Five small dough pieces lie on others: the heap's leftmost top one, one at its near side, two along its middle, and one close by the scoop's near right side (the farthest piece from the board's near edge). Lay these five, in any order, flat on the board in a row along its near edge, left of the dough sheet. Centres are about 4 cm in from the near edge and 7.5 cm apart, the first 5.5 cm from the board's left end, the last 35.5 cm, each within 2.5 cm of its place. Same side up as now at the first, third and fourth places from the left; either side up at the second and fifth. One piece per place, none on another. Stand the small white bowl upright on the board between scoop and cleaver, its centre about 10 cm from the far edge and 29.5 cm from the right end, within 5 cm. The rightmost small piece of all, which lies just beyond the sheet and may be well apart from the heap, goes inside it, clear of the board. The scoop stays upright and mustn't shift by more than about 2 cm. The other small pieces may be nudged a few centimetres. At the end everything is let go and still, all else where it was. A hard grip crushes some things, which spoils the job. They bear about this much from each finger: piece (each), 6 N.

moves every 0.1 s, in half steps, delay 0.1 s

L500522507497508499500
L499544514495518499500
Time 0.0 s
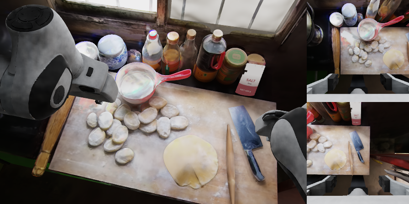C563 R583646296500600499598500481078e562560183 L454642324501600503598499480078e429560209

L500588528492534498500
L499628540487548498500
L499660549483556499500
L498678555479562501500
L498682559479564503500
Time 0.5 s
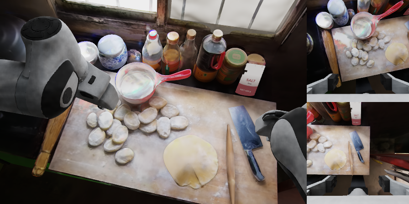C563 R583646296500600499598500481078e562560183 L454660329504600499589496455078e431556226

L498682562478566506500
L498674562481556507500
L498670559484548505500
L497656549489532504500
L497642537492518502500
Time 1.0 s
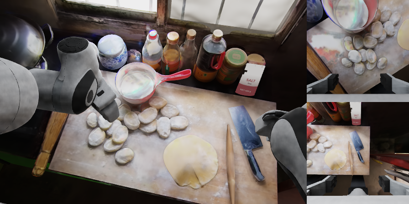C563 R583646296500600499598500481078e562560183 L453690337499599488570493429078e438556259

L499616522496508500500
L501592513
L502562508
L505542504
L505524504
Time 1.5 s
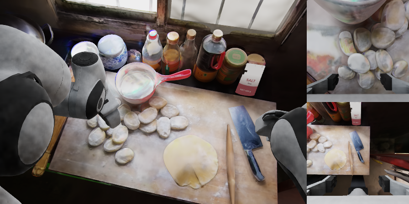C563 R583646296499600499598500481078e562560183 L452706339497599486568492427078e444562277

L505514504
L505510504
L505508504
L504510502
L504510502
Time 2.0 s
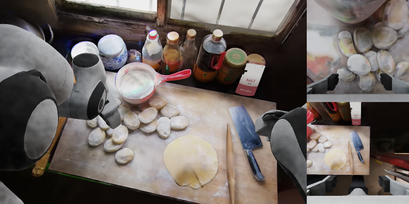C563 R583646296499600499598500481078e562560183 L453706339498599487568492427078e445563279

L503508501
L501506502
hold
hold
hold
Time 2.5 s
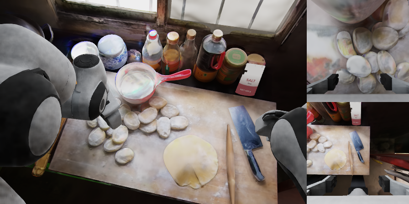C563 R583646296499600499598500481078e562560183 L453708340498599486567491426078e445563280

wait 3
L501504502500498500500
L502508503500494500500
L506514506500492500500
L506514506500492500500
L506518506498492501500
L505520509498490501500
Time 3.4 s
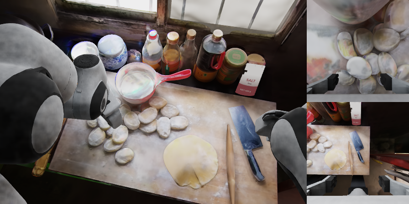C563 R583646296499600499598500481078e562560183 L453709340499599486569491428078e446564281

L505522509501490502500
L505518509501490502500
L505520504501490502500
L504520502498492501500
L503520501498494501500
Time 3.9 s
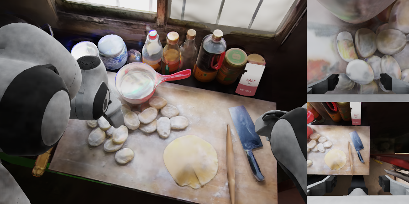C563 R583646296499600499598500481078e562560183 L454712341499599486571491430078e447566284

L503522501499494503500
L501522502
L501520502
L502520499
L502522499
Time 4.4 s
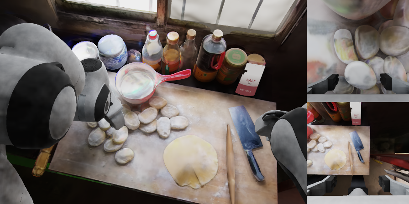C563 R583646296499600499598500481078e562560183 L454715341499599486571491430078e448568287

L502520499
L501520497
L500520496
L500516496
L501510497
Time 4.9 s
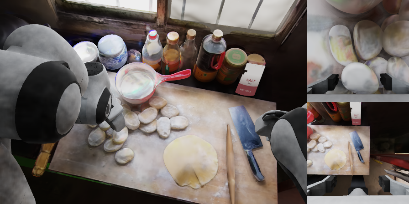C563 R583646296499600499598500481078e562560183 L454718340498599486571491431078e449570289

L500506500
hold
hold
hold
L501502502500496500492
L501502502500496500492
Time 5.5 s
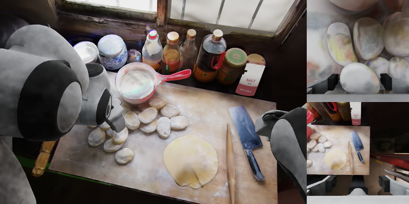C563 R583646296499600499598500481078e562560183 L454719340499599486572491431071e449570290

hold
hold
hold
hold
hold
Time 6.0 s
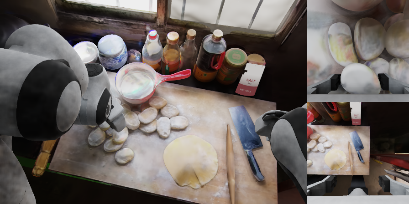C563 R583646296499600499598500481078e562560183 L454719340499599486573491433069e448570290

hold
L500500500500502500496
hold
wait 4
L499498498500502500506
L499498498500502500506
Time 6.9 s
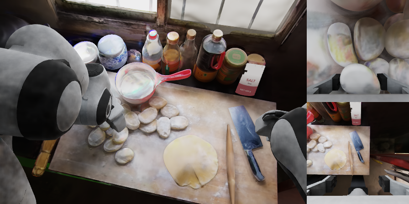C563 R583646296499600499598500481078e562560183 L454719340499599486573491432066e448570290

hold
hold
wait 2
L499498498500502500495
L499498498500502500495
hold
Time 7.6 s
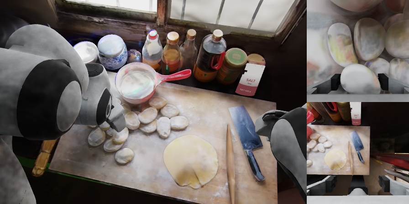C563 R583646296499600499598500481078e562560183 L454719340499599486573491432064e448570290

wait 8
L496488498
L495478496
L493460492
L492444491
L466440460498498504500
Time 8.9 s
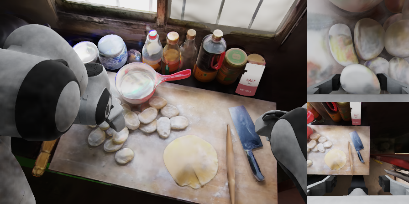C563 R583646296499600499598500481078e562560183 L454718340499599486572492431064e447569288

L442442430496498509500
L413456394495496515500
L399470371495496519500
L398478361495496519500
L402482363497496518500
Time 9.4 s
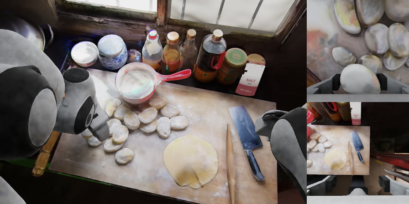C563 R583646296499600499598500481078e562560183 L436712324488598482571496430064e442563279

L415490378499494514500
L427498394502494511500
L447508420503494505500
L460516440504494502500
L479518466503494501500
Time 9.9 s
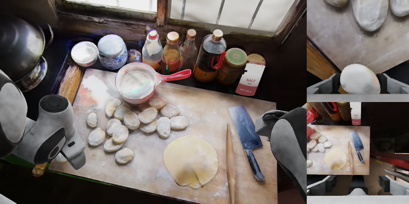C563 R583646296499600499598500481078e562560183 L420713304481596480571499429064e436560274

L489522486504494502500
L495518499502494503500
L495516503502496503500
L496512505500496504500
L496508509502496503500
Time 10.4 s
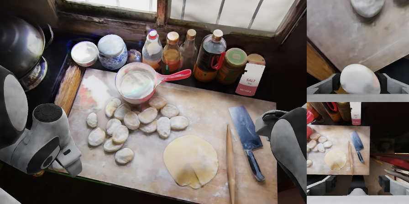C563 R583646296499600499598500481078e562560183 L419715301482596480571499430064e436561276

L497506511502496503500
L497504511502496503500
L496504509502496503500
L496504509
L497504507
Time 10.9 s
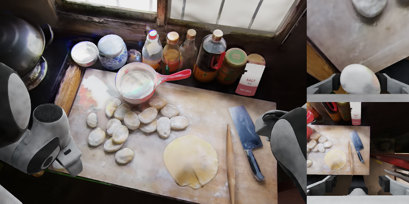C563 R583646296499600499598500481078e562560183 L419715301482597481572500431064e436561277

L498502504
hold
hold
hold
hold
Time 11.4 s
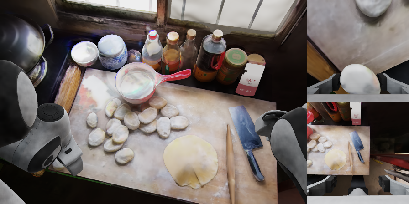C563 R583646296499600499598500481078e562560183 L419716302481596481572501431064e438562279

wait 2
L501504502502500503500
L502510503505500504500
L502510503505500504500
L501518502503500505500
L500522500501500506500
L497518499501500506500
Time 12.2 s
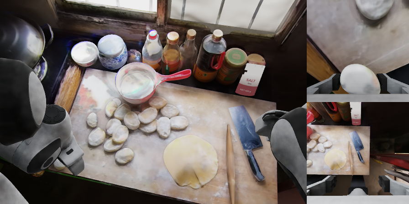C563 R583646296499600499598500481078e562560183 L419717303480597484573504431064e440563280

L496518500
L496518500
L496514500
L496510500e501512518
L497508502e497508511
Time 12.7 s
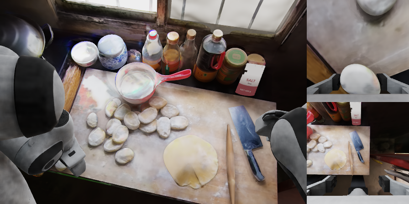C563 R583646296499600499598500481078e562560183 L419719302478596484572505431064e444566284

L498504504
L495504503500500500514
L494504501500500500514
L495504499498500501508
L497504499
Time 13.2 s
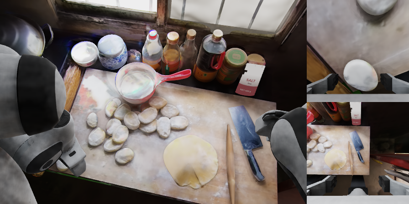C563 R583646296499600499598500481078e562560183 L419720303477596485572506431079e444566285

hold
hold
hold
hold
hold
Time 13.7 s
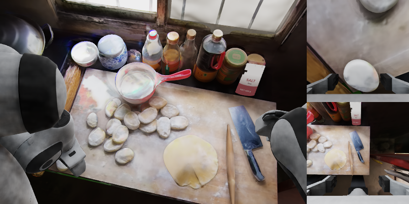C563 R583646296499600499598500481078e562560183 L419720303477596484572506431078e444566286

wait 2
R476512507498502501500 L503482501
R452526513498504504500 L508466502
R408550525497508507500 L513444513
R373572537493512509500 L521422527502498496500
R347590545492514510500 L513408569510478489500
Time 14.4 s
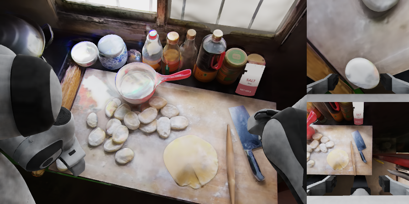C563 R574649298497600499598503479078e562558187 L418717304475595483572507431078e441564281

R339600547490516511500 L503402603515458482500
R339604550491516512500 L488406631520442474500
R340602552491516512500 L473414642521434473500
R340598556491518512500 L466424642523432477500
R338596560489518513500 L467434639523434479500
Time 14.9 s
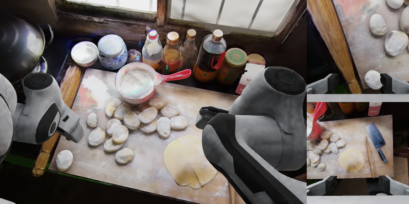C563 R544665305491600496596508472078e563555206 L415702328490599489593506463078e435558269

R333596560490518515500 L474444620520442483500
R333598560490518515500 L480456603517450485500
R332600559490518515500 L486472574510464489500
R331600560490520515500 L492484554507472491500
R330600558492518514500 L500496531501482495500
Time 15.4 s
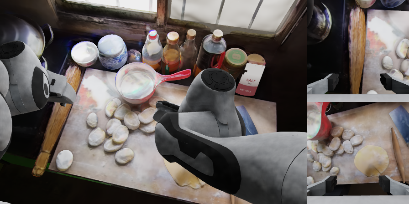C563 R515681313484598494592513464078e558557232 L409692347498600500600502492078e434558270

R329600556492516514500 L505502513500488496500
R328598552493512509500 L508504502500494496500
R329598549494510506500 L511504498499496494500
R340590545497506502500 L511502498500496493500
R355586543 L511500498500496493500
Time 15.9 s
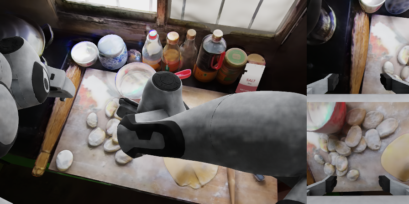C563 R485696319477597491589517458078e550567256 L409692349498600500600502497078e435559272

R395582535 L508500498
R430578528 L503500498
R463564520
R481550516
R491530512
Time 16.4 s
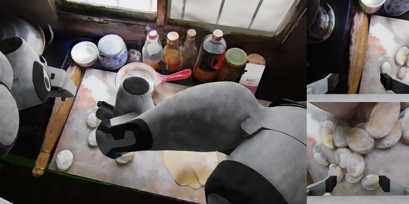C563 R471708322477597490589517457078e541578267 L410692349500600500600500498078e435559272

R493516511
R495508510
R495506508
R495508508
R496508505
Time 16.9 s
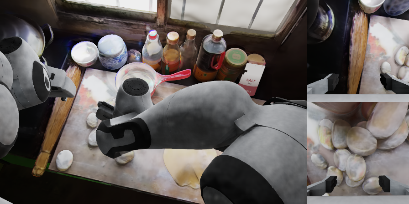C563 R471709323477597490589517457078e540580268 L410692349500600500600500497078e435559272

R496508505
R498508504
R498506504
R499504503
hold
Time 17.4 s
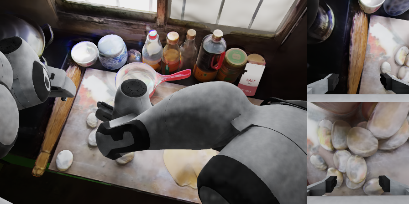C563 R470710324478597491588517456078e539580268 L410692349500600500600500497078e435559272

hold
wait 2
R498504501497502502491
R497508502493504504491
R497508502493504504500
R495512503490506506505
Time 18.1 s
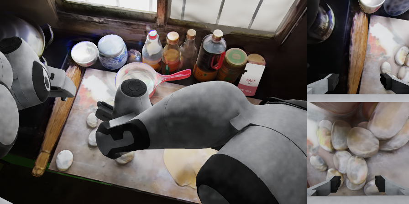C563 R470711324477597491588517456069e539581269 L410692349500600500600500498078e435559272

R492514502486506508500
R494510501488506507500
R492512498488506507500
R491512496488504507500
R490510495488504507500
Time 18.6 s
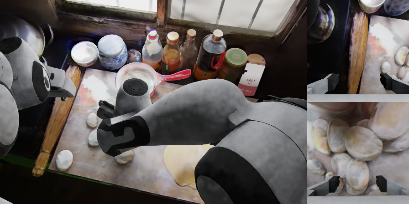C563 R470713325476597490587517453069e539584272 L410692349500600500600500498078e435559272

R489512493488502507500
R490512495490502506500
R491510493491502505500
R491512493491500505500
R490512492491500505500
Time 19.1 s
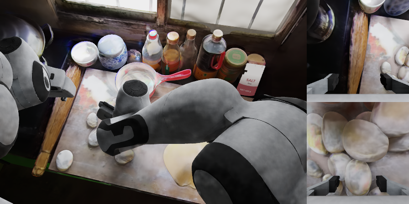C563 R469717325475596488586516452069e539586273 L410692349500600500600500498078e435559272

R490510492494500506500
R492510491494500506500
R494512490494500506500
R494508490496500505500
R493504492496500505500
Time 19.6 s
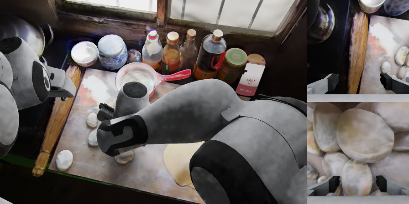C563 R469719324475596486586515452069e538588274 L410692349500600500600500498078e435559272

R492500495497500507500
R492500495497500507500
R492498495497500507500
R492498495497500507500
R495500496
hold
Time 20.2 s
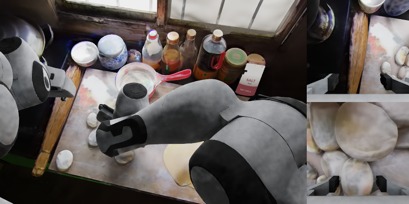C563 R467719323474595486586516451069e538588275 L410692349500600500600500498078e435559272

hold
R504500502
hold
hold
hold
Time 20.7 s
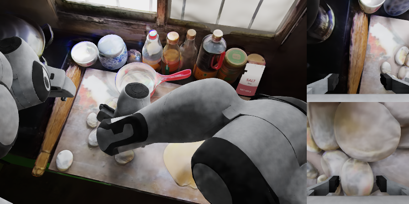C563 R468720323472595485586517451069e539588275 L410692349500600500600500498078e435559272

hold
hold
R499498498499500498489
R499498498499500498489
hold
hold
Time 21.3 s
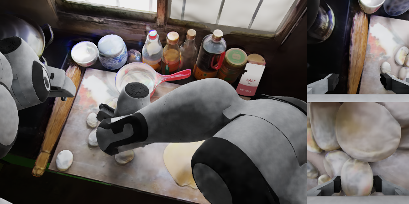C563 R468719323472595485586517451056e539588275 L410692349500600500600500498078e435559272

hold
hold
R501500497499500498496
hold
hold
hold
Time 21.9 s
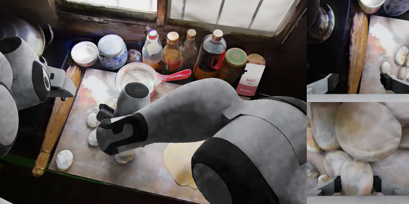C563 R467719323472595485586517452053e539588275 L410692349500600500600500498078e435559272

hold
hold
R499488498
R498478497
R497458495
R494440494
